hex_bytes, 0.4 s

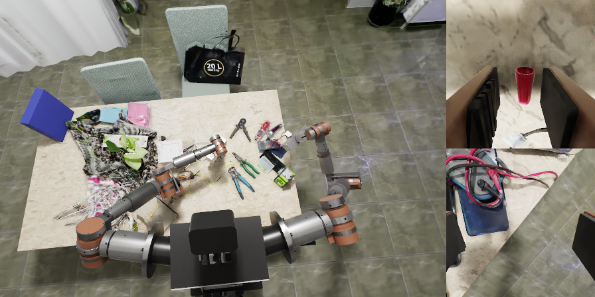R 372 1210 473, -4 96 28, 70 -17 69, 72. L -48 1327 420, 0 100 1, -57 1 -82, 26. Camera 1348, -1 94 33, 100 1 0

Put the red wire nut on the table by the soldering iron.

8008008008008008000007FF80E83C800800800A74
